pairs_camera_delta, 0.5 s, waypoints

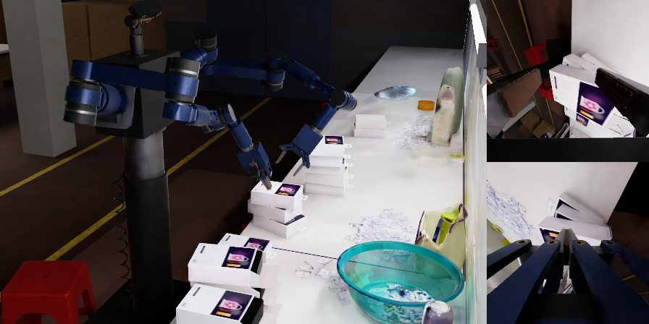R 86 80 1969, 40 71 58, -90 17 41, 0. L 159 25 2123, -56 78 29, 79 60 -9, 71. Camera 946, 0 -94 -34

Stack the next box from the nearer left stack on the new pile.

R: position x=+1 y=+21 z=+5 rotation rx=+0.0 ry=+0.1 rz=+0.1 | L: position x=-1 y=+18 z=+5 rotation rx=-0.2 ry=+0.1 rz=+0.0 grip=-36
